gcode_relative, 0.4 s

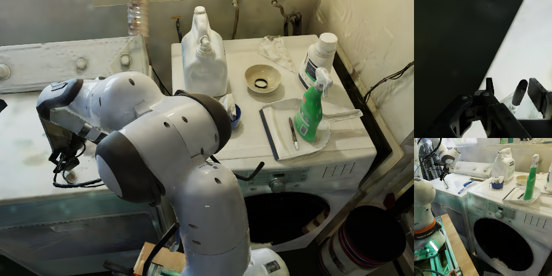R 218 614 170, -48 52 -71, 66 75 10, 46. Camera -123 -5 979, 57 19 -80, 31 -95 -1

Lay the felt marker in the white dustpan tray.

G91 G1 X1.0 Y0.1 Z0.2 A0.0 B0.0 C0.0 S41.9
